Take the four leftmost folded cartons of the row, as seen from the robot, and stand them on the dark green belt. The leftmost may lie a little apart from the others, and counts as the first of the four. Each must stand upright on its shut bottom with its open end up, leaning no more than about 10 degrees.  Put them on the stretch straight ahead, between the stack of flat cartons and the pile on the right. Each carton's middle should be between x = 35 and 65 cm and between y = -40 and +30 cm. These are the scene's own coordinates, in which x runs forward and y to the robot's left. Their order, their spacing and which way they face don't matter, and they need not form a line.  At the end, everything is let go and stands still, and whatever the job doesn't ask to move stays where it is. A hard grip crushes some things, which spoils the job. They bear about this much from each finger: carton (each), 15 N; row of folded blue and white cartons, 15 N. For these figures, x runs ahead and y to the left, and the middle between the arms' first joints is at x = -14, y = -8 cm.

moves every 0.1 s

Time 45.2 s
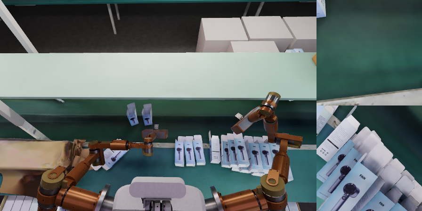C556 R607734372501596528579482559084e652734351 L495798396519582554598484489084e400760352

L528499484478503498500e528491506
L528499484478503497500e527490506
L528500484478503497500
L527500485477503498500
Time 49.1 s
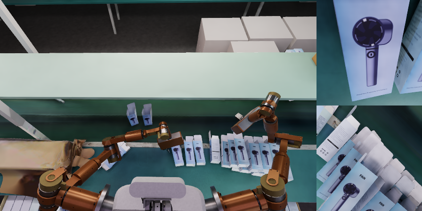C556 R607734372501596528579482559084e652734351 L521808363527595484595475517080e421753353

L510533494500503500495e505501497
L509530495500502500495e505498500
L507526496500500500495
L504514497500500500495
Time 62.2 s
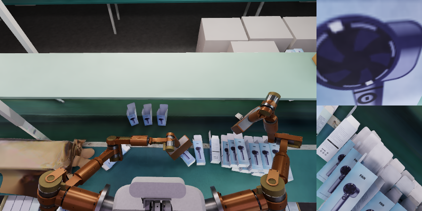C556 R607734372501596528579482559084e652734351 L537806355536593494577474558058e428749354

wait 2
L499496508506503501500
L498492516513506503500
L497491524518508504500
L496491529520509504500e501475517
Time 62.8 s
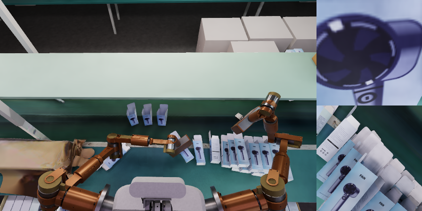C556 R607734372501596528579482559084e652734351 L535804362532594510583467545058e429745356

L496492531521509504500e500475517
L496492533521509504500
L495495533521509504500
L495497534521509504500
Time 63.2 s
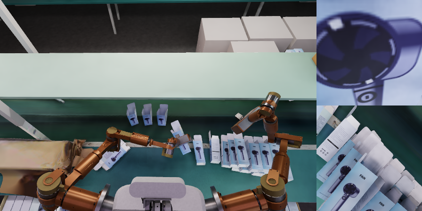C556 R607734372501596528579482559084e652734351 L534801376530589536590461521058e428737361

L495499534521509504500
L496499534521509505500
L495499534520509505500
L495499535520510504500
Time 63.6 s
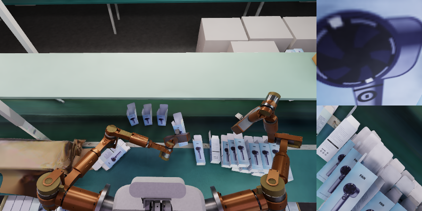C556 R607734372501596528579482559084e652734351 L532801391532575557593464496058e427735364

L495500535521510504500
L495499534521509504500
L495499534521509504500
L495499534521509505500
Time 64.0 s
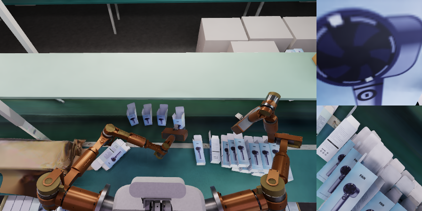C556 R607734372501596528579482559084e652734351 L531800406538555574592475471058e423735365

L495499534521509505500
L496499534521509504500e490512497
L496502534521509504500e490515495
L495506532520509504500
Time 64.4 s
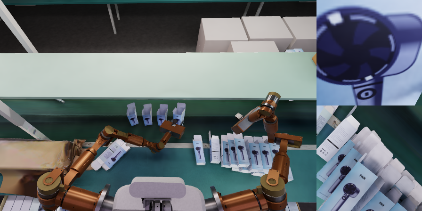C556 R607734372501596528579482559084e652734351 L530800421547532582588492453058e421739364

L496515524513506503500
L498525516507503502500
L498523508503501501500
L500518501e503515489
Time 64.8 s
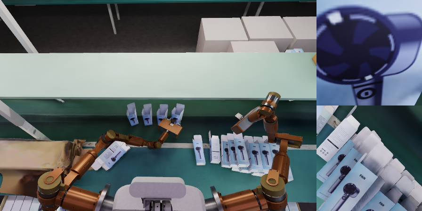C556 R607734372501596528579482559084e652734351 L528809428549525583586499449058e422744360

L501509500e500510493
hold
hold
hold
